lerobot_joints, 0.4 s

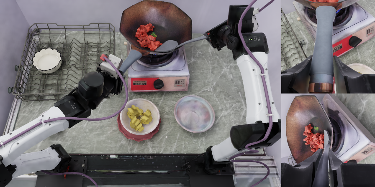R joints 4 88 105 -54 6 59, 411 -259 351, 80 -4 -59, -51 -55 -66, 12. L joints -46 61 47 0 -18 -4, 287 74 258, 86 -46 -22, -47 -88 -1, 35. Camera -179 23 956, 48 -4 -87, -1 -100 4
{"right_j1.pos": 4.4, "right_j2.pos": 88.3, "right_j3.pos": 105.3, "right_j4.pos": -54.2, "right_j5.pos": 6.1, "right_j6.pos": 59.4, "right_grip.pos": 14, "left_j1.pos": -46.1, "left_j2.pos": 60.7, "left_j3.pos": 46.9, "left_j4.pos": -0.2, "left_j5.pos": -17.6, "left_j6.pos": -4.1, "left_grip.pos": 39}

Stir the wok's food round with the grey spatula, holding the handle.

{"right_j1.pos": 5.2, "right_j2.pos": 81.4, "right_j3.pos": 91.4, "right_j4.pos": -29.4, "right_j5.pos": 10.2, "right_j6.pos": 47.6, "right_grip.pos": 0, "left_j1.pos": -46.0, "left_j2.pos": 60.9, "left_j3.pos": 47.3, "left_j4.pos": 2.0, "left_j5.pos": -17.6, "left_j6.pos": -3.3, "left_grip.pos": 0}
